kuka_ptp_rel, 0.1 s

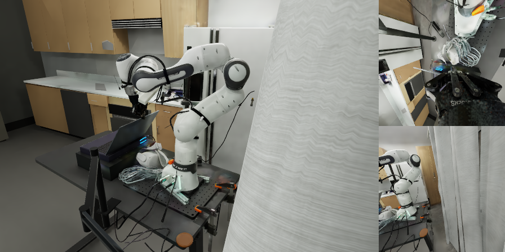R joints -151 -54 -6 -158 -27 97 25, -273 -7 351, -10 36 -93, 8 -92 -37, 0. Camera 557 -842 750, -50 78 -37, 84 54 0

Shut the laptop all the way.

PTP_REL {A1 0.08, A2 1.33, A3 -2.83, A4 -0.58, A5 -2.73, A6 2.08, A7 0.27}
GRIP(0.0)
